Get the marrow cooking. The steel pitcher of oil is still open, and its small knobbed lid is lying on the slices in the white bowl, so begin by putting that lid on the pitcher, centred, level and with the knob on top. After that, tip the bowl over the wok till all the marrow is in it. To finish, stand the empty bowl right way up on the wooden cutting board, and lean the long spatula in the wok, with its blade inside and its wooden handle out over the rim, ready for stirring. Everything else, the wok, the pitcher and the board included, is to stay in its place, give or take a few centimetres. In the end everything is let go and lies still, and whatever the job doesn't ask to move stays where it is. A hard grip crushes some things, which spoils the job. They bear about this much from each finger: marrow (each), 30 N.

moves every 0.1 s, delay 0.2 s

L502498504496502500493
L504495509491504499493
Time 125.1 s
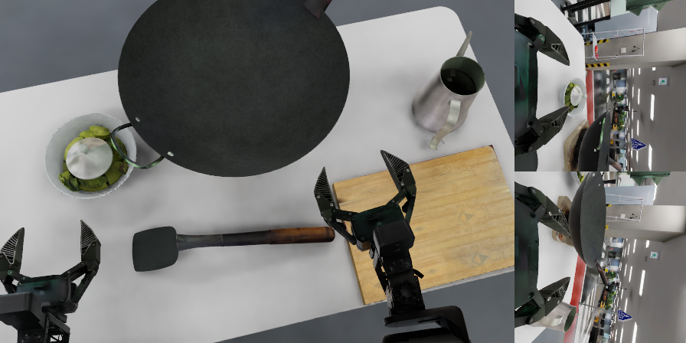C571 R543709334475510596595487527096e570695185 L419721309487517598599500513096e455697165

L505486514490505500486e468501511
L506483516490505500489e460500516
L508484516489506501484
L508484516490506500488
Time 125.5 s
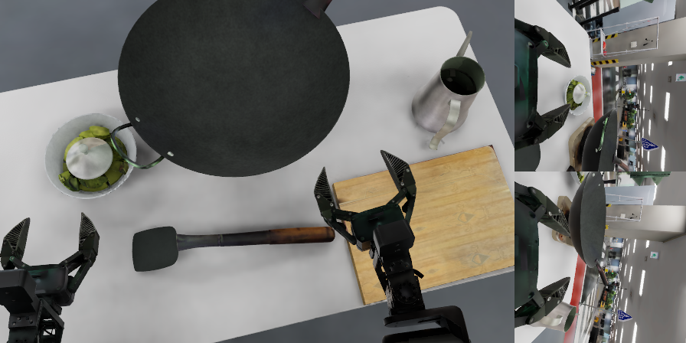C571 R543709334475510596595487527096e570695185 L420722312492532594600500509087e448697168

L505486512495504500492e474497520
L503488510496503500489e473495516
L503495507493503500491
L503490510495503500493
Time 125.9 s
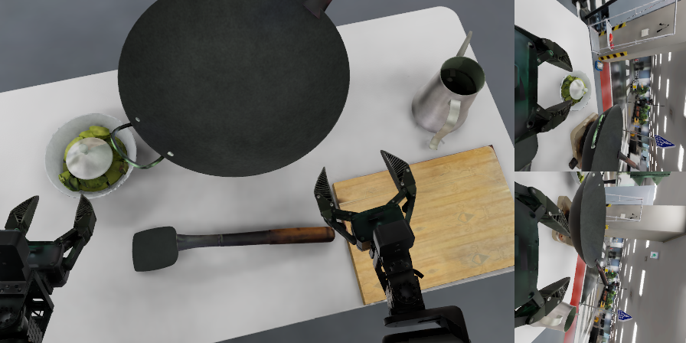C571 R543709334475510596595487527096e570695185 L423718316498544590600500502072e437697177

L503490509496503500500
L502494506
L502494506498502500495e486495511
L503497505495502500495e484493516
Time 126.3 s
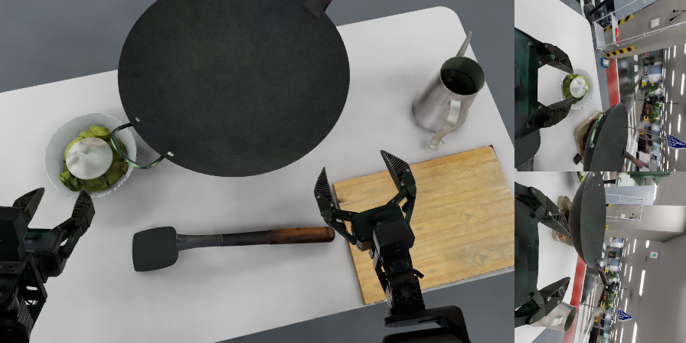C571 R543709334475510596595487527096e570695185 L424717319501551586600500499065e431695185

L499495506496501501500
L501495505
hold
hold
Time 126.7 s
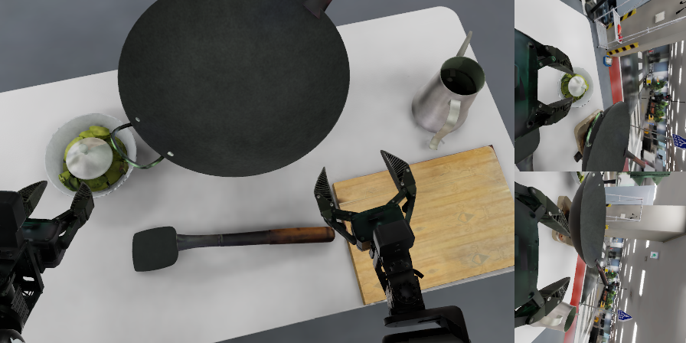C571 R543709334475510596595487527096e570695185 L425715320503556583600500497060e428693189

hold
L501505508500501500495
L502510517500500500495
L502514524500500500489
L504514528500500500491
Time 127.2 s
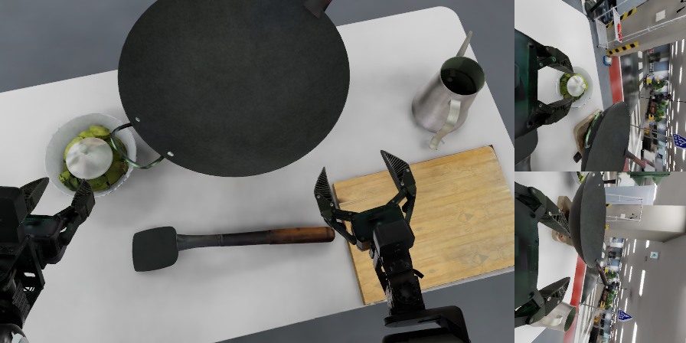C571 R543709334475510596595487527096e570695185 L425717323503556583600500496058e428693192

L503516529500500500485
L504516529500501500489e496492522
L502515523499500500491e494492518
L499511519500500500495
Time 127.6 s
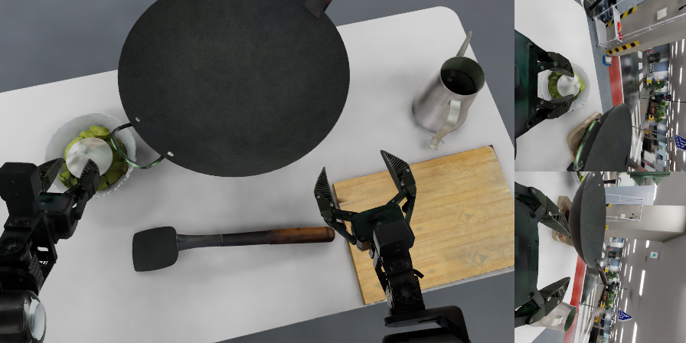C571 R543709334475510596595487527096e570695185 L426723334503556583600500496045e428692199

L500508514
L501507510
L502503506500500500462
L501500503500500500462
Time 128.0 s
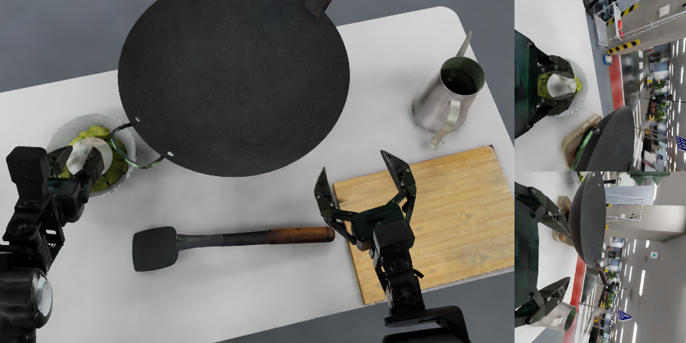C571 R543709334475510596595487527096e570695185 L426728341503556583600500496038e427689205

L500499501500500500473e496498500
L501499500500500500484
L499499500500500501484
L499499500500500501484
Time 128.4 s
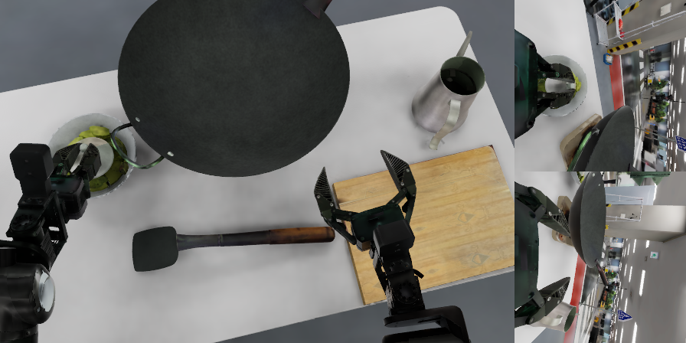C571 R543709334475510596595487527096e570695185 L427728341503556583600499496016e427689206

L500491500
L501482500
L500470502
L498464502
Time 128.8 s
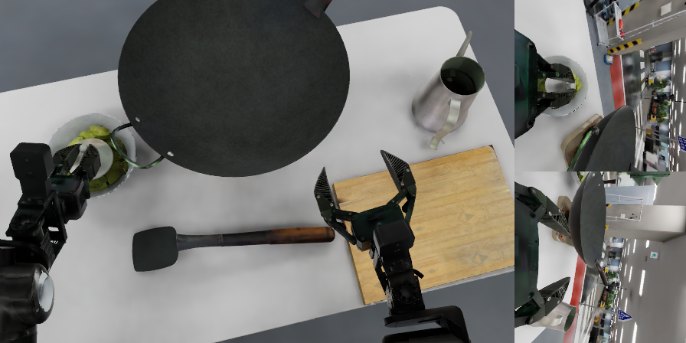C571 R543709334475510596595487527096e570695185 L427727341503557582600500496016e427689206

L498470503
L498479503e491494503
L500490501e492496501
L499495500
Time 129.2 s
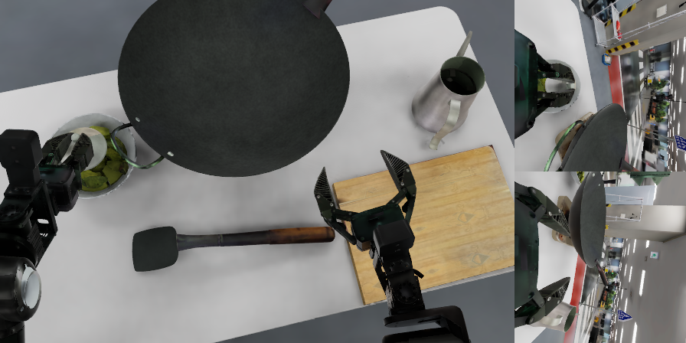C571 R543709334475510596595487527096e570695185 L427716342503557582600500496016e426687208

hold
hold
hold
hold
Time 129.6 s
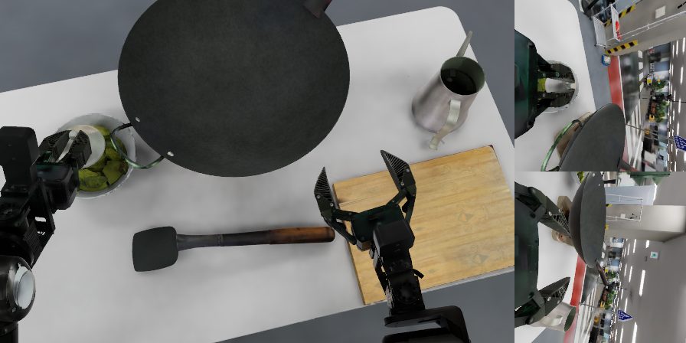C571 R543709334475510596595487527096e570695185 L426714342503556583600500496016e424686209

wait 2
L504501491500502500490
L508501481501504500490
Re520498504 L512503472500506499490
Re526497505 L513503468500506499490
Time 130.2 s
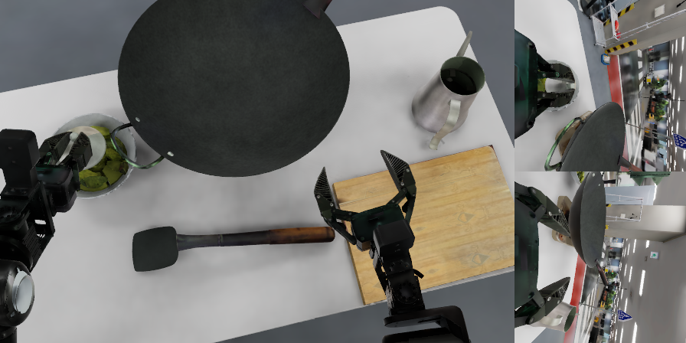C571 R543709334475510596595487527096e570695185 L428714339504556583600500494016e423687206

R498502499 L513502468500505500490
L515503468500505500490
Re525496506 L516502469500505500490
Re533494508 L516501468500505500490
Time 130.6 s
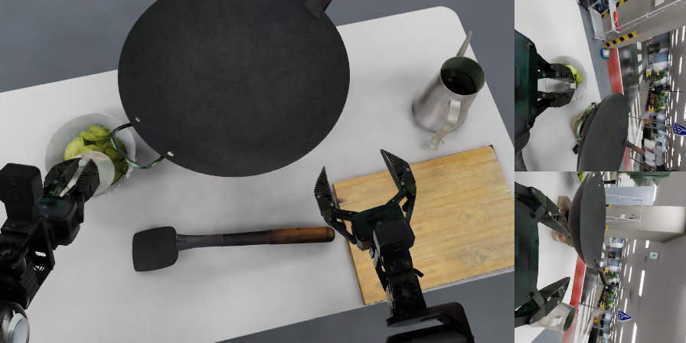C571 R543709334474510596595487527096e576695187 L433714327512555582599500486016e420689195

L517501469500504500490
L518501470500504500490
R497503491498498500500e528492502 L520501470500504499490
R492505482496496499500e535488499 L519501471500503500490
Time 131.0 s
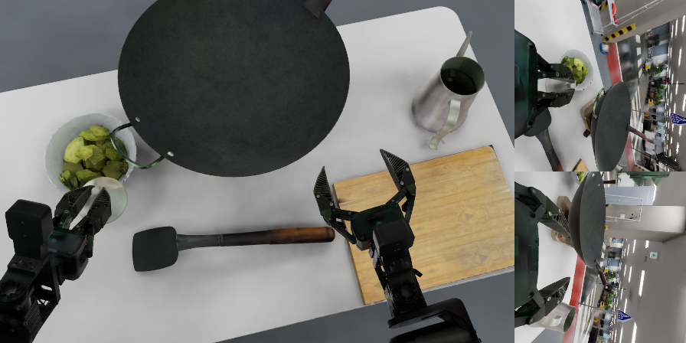C571 R542709334474510596595487527096e582694188 L440714315517555582598500480016e419690184

R487507475495494497500 L521501472500503500490
R484507471494493498500 L522500473500503500490
R484507469494493498500 L523501474500503500490
R485506470494493498500 L525501475
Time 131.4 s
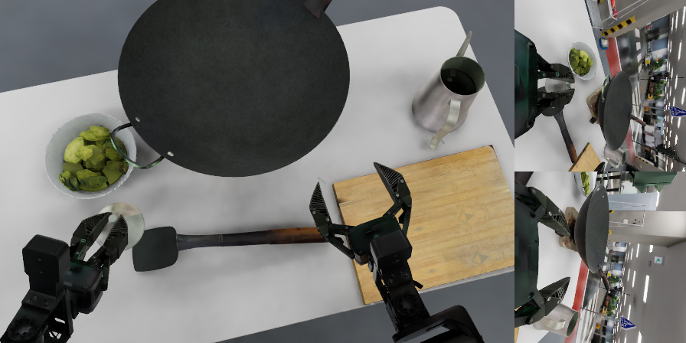C571 R539712326469516594593486533096e590690185 L448714303521555581597500475016e420691174

R484507470494492498500e523486493 L527502476500502500490
R484507470494492498500e523486494 L529502477500503499490
R484508469494493498488 L529503478
R483508468494493498488 L529504479500502500490
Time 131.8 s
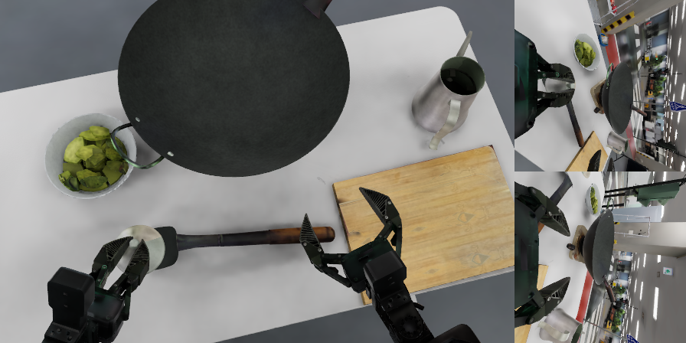C571 R533714315460525588589487544096e595686180 L458714293524555580596500472016e422690166

R483508468493492498482 L532506481
R483507468493492498487 L532507483500502499490
R483507468494493498485 L533509485
R482508468494493498489 L532511486500502499490
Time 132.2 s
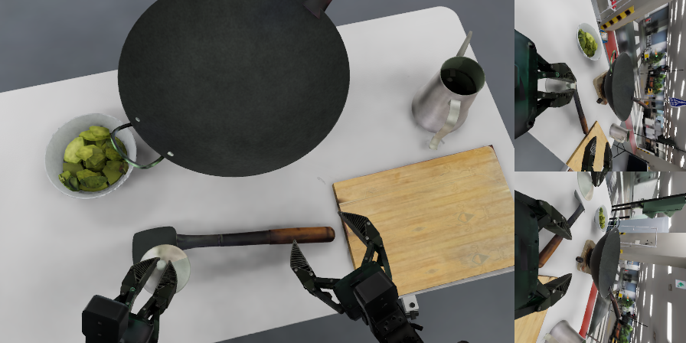C571 R527718302452534581583489554081e600682176 L470716285525554580595501469016e425690159

R483509467493492498486 L533515488
R483508467493492498490 L531520491499502500490
R483508467494492498492 L530524494499503500490
R482507467494492498500 L527525497
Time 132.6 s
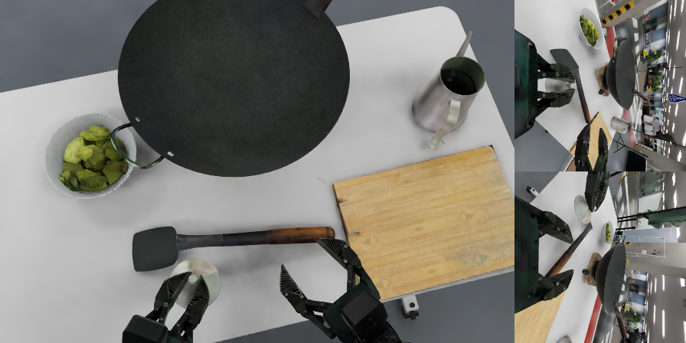C571 R520721290446542573577491563066e604678174 L482721280527554580595500467016e428690156

R483508467493493498500 L520529499500503500490
R484507470494493498500 L516528500500503499490
R489505478496495499500 L507521501
R492504482497496499500 L504515500
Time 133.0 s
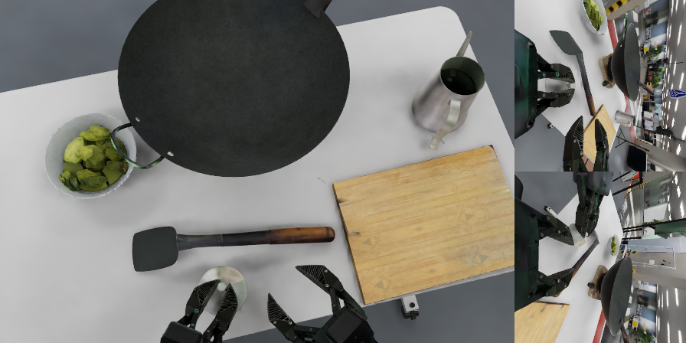C571 R514724279440550563571495571060e607676173 L492731279531553579593500464016e430691157

R492506481496496498500 L502512502
R492505482497496498500 L501512500500501500490
R493503486498496499500 L500509501
R494503488498497499500 L499508501
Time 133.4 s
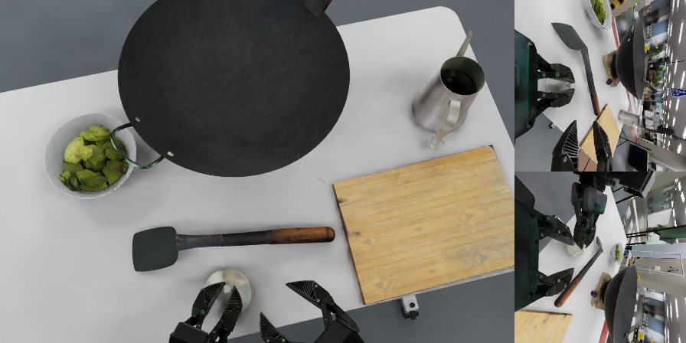C571 R511725272438553558567498574060e608675174 L494737279532554578593499463016e430691157

R496502491 L500506501
R496501491499498500500 L500505500
R497503491498498499500 L500504501
R496504489498497499500 L500505500
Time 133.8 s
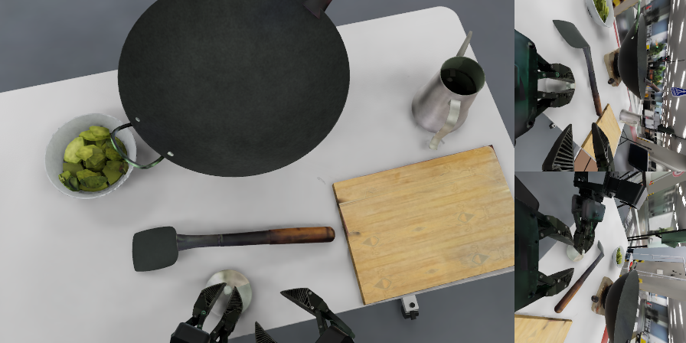C571 R509726269437555555565499576060e608675174 L494740279532554578593499463016e430691157

R495502489498497500500 L500506500
R497502492 L500506500
R498501494 L499505499
R498501495 L499505498
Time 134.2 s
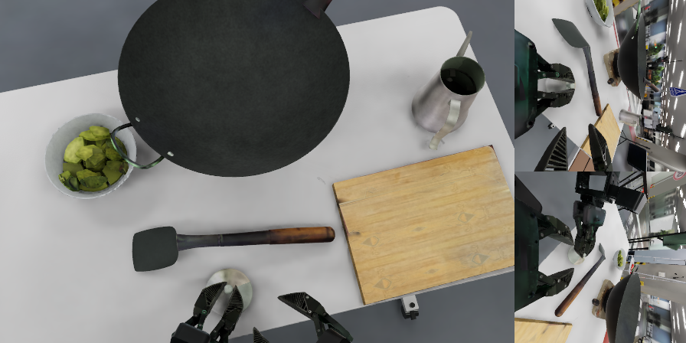C571 R508726267436556552563500578060e609674174 L494740280532553579593499463016e430691157

R498501495 L499505498
R499501495 L499505499
R499501496 L499505499
R499501498 L499505498
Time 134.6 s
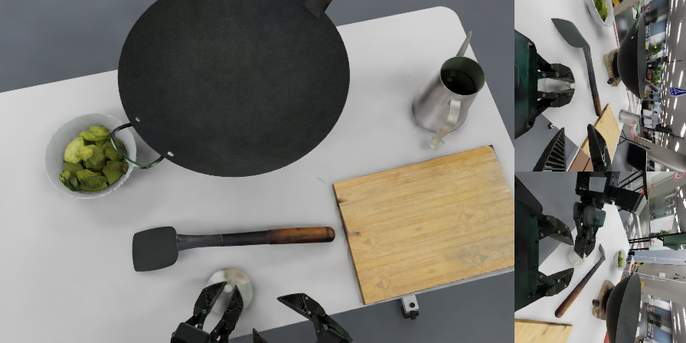C571 R508727267435556552563500578060e609674175 L494740280532552579593499463016e430691157

L499505498
L499504498
L499504498
L499504498
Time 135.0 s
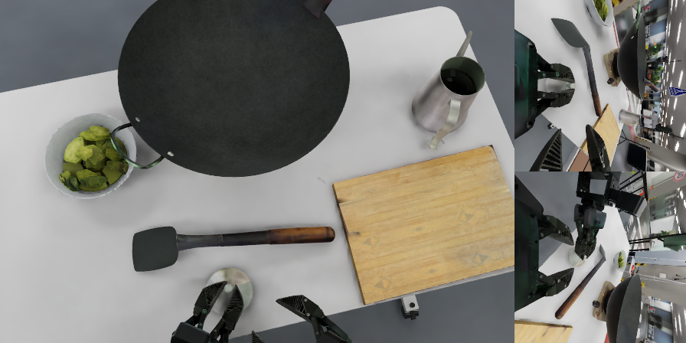C571 R507727266435556551562500578060e610674175 L494740280532552579593499463016e430691157

L499504498
L499502498499500501520
L499500498499500501520
L500497499500500500517
L501494501501500499507
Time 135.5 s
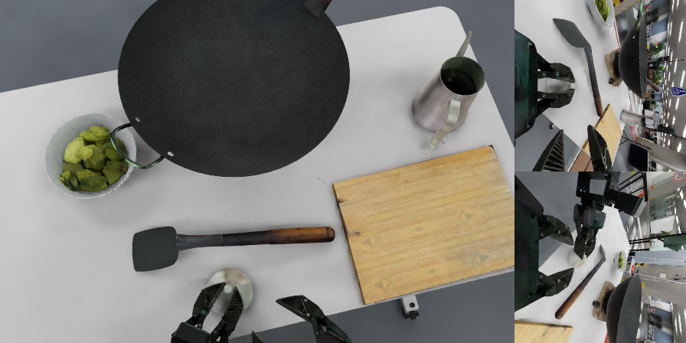C571 R507727266435556551562500578060e610674175 L493741279532554578593500462023e430691157

L498487495
L495478490
L485473490501498498500
L477472491500496497500
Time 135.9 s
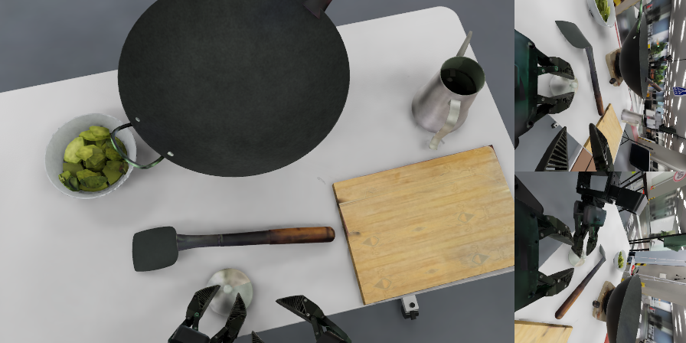C571 R507727266435556551562500578060e610674176 L493739277532555578593500462035e429690156

L470476495499494496500
L468479500499494495500
L466482501499494496500
L469483502499494496500
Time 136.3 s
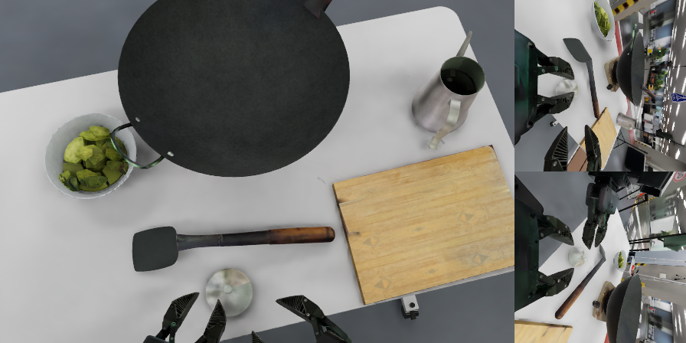C571 R507727266435556551562500578060e610674176 L483731274530555578594494468035e425687150

L481487501500496497500
L484488502501497498500
L486488501500497497500
L485488502500497498500
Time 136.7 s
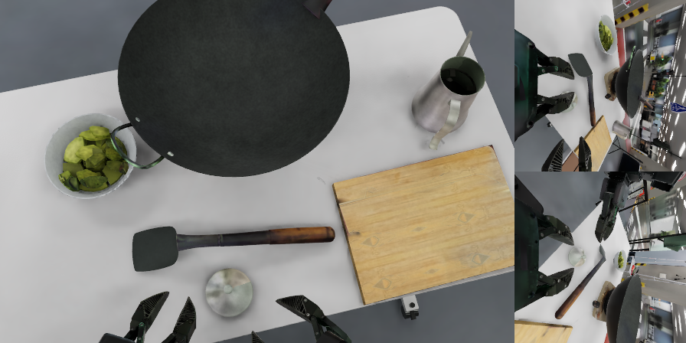C571 R507727266435556551562500578060e610674176 L473727274527556579596490474035e424684146

L489489502501498498500
L492491502501498498500
L496493501
L496493501
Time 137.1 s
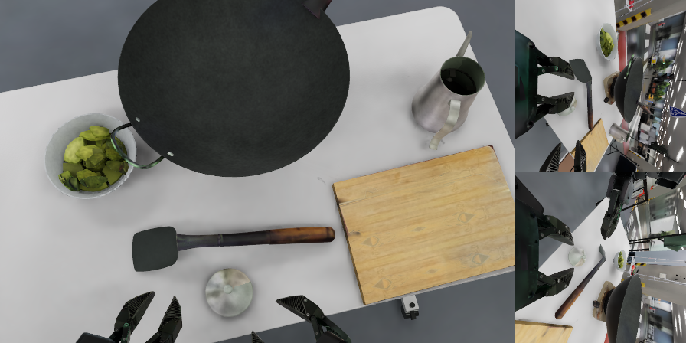C571 R507727266435556551562500578060e610674176 L467725274526556579597487478035e425683144

L495492501500499499500
L494492502
L494490503501498499500
L495492503
